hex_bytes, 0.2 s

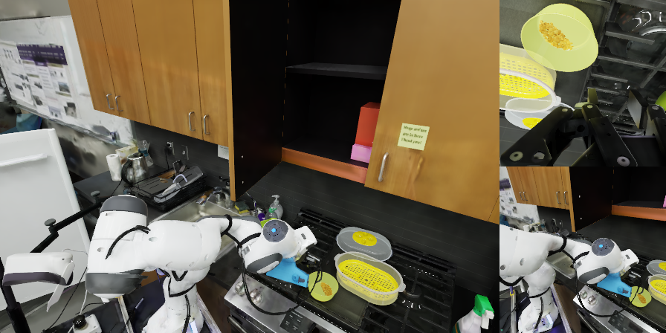R 195 763 795, 36 80 48, -87 11 48, 37. Camera 1145, 0 42 91, 100 0 0

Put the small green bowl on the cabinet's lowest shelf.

83D7E989F8347A678E96D
